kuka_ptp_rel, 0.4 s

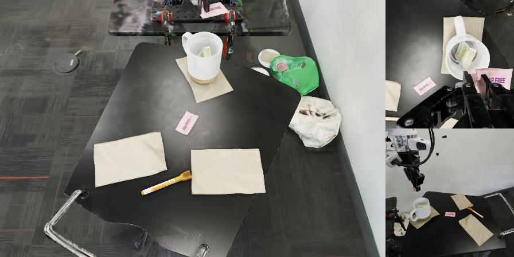R joints -6 -23 5 -157 3 134 -31, 374 -8 219, 0 0 -100, -44 90 0, 14. Camera 831 -27 557, -46 0 -89, 1 100 -1

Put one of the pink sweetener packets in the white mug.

PTP_REL {A1 -1.03, A2 7.04, A3 0.16, A4 -1.52, A5 -0.32, A6 8.60, A7 -0.68}
GRIP(0.0)
